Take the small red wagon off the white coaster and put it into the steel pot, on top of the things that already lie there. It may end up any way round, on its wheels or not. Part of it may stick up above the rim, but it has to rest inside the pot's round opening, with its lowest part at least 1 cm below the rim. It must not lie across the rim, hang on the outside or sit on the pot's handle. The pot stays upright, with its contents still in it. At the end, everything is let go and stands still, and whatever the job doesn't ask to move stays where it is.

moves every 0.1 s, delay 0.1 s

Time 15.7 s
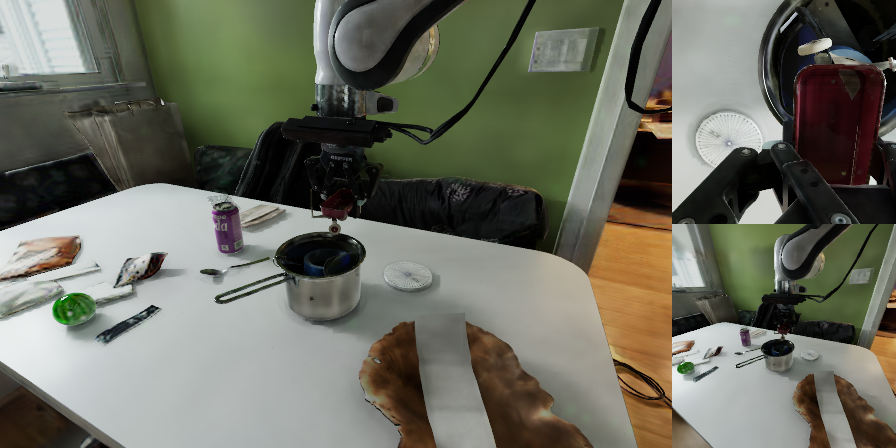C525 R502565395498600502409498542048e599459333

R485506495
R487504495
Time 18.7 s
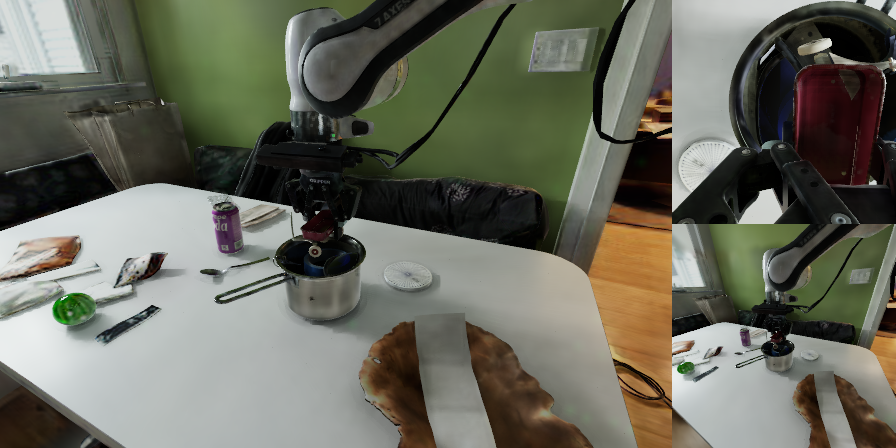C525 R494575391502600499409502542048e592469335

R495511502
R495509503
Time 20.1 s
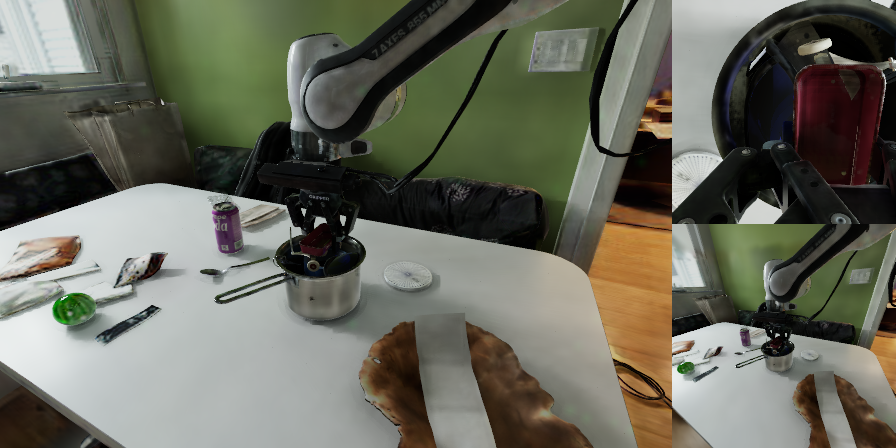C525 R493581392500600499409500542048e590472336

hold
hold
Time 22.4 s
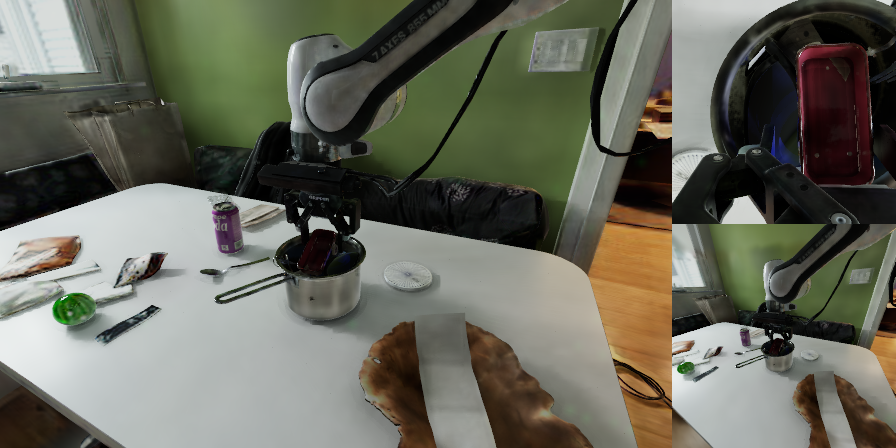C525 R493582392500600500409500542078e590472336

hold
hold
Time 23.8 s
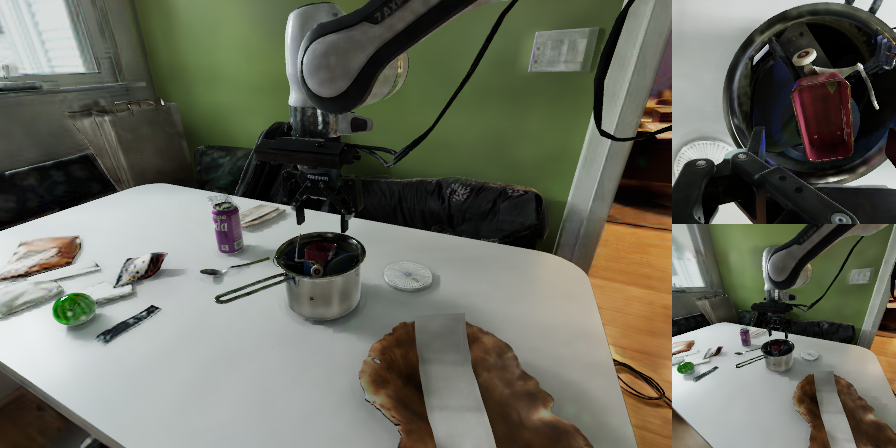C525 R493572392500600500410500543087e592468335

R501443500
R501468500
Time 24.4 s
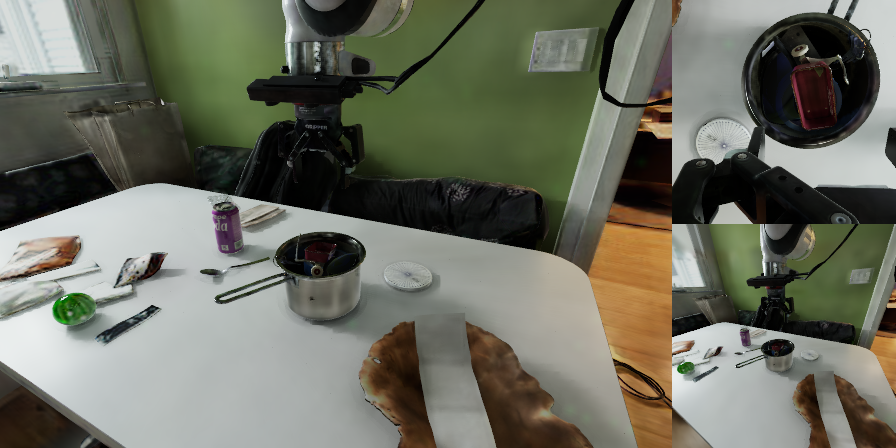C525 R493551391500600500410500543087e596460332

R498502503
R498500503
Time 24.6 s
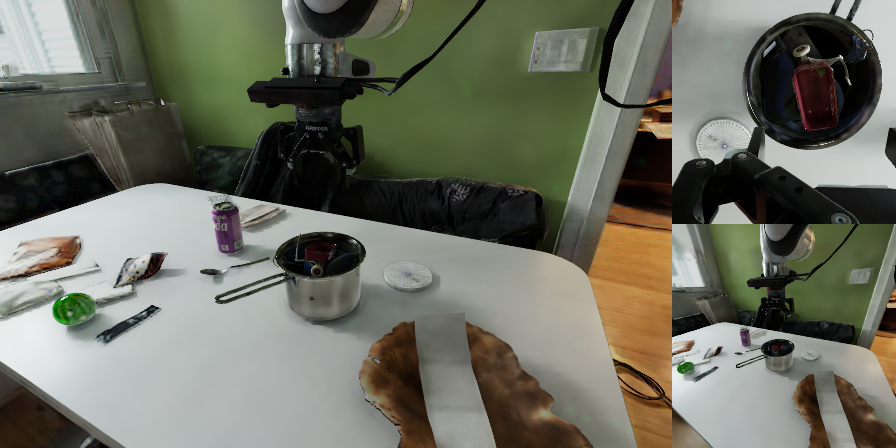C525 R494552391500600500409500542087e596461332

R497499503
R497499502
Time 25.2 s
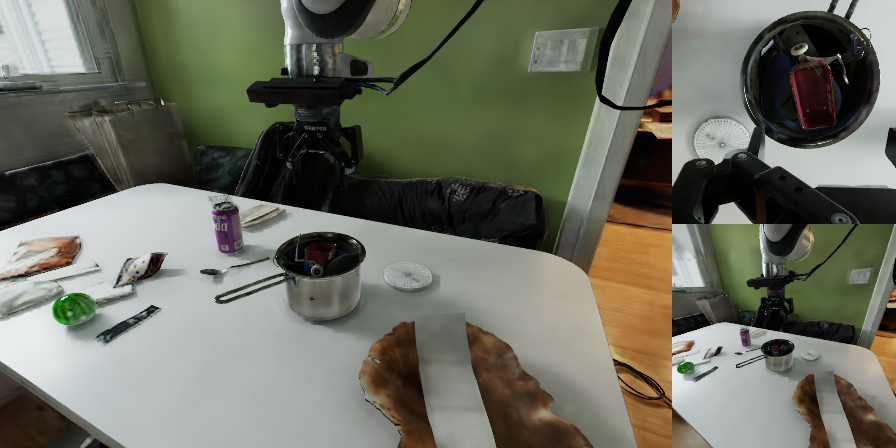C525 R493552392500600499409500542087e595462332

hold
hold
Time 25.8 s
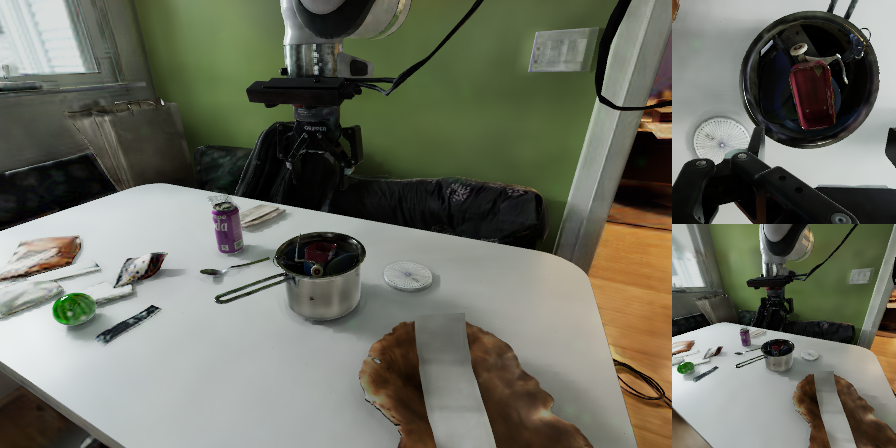C525 R493552392500600499409500542087e595462332

hold
hold
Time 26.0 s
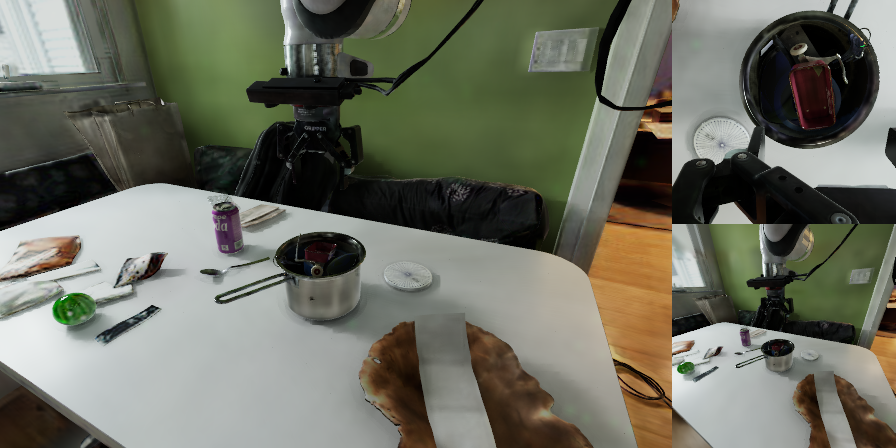C525 R493552392500600499409500542087e595462332

hold
hold
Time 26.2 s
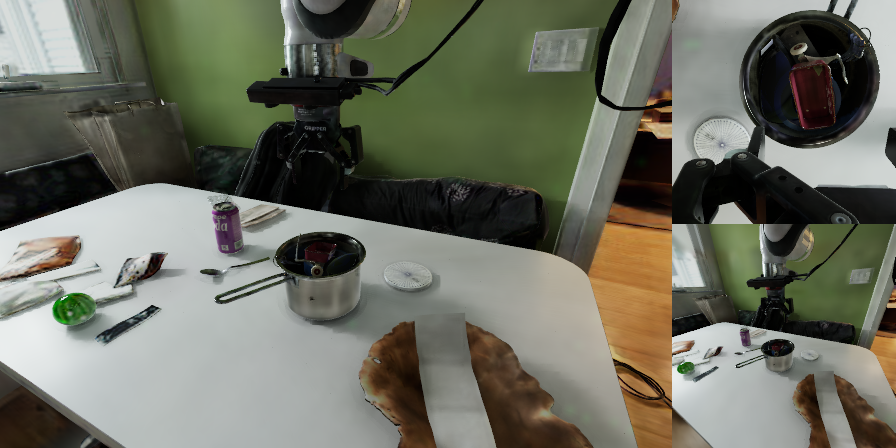C525 R493552392500600499409500542087e595462332

hold
hold
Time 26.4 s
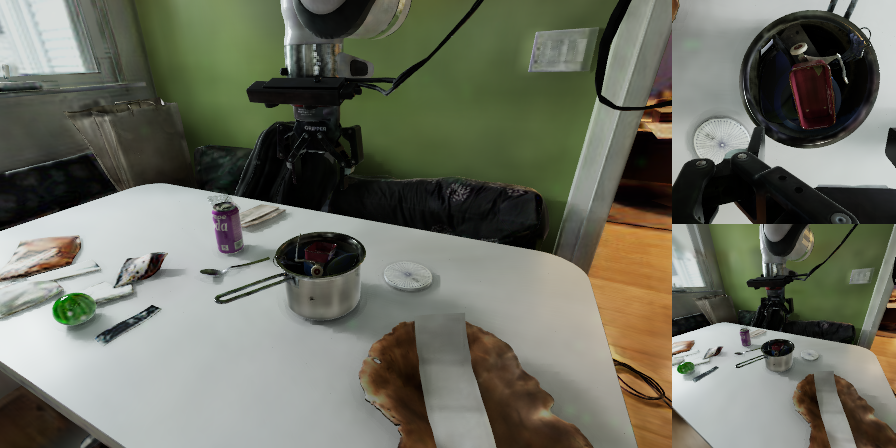C525 R493552392500600499409500542087e595462332

done
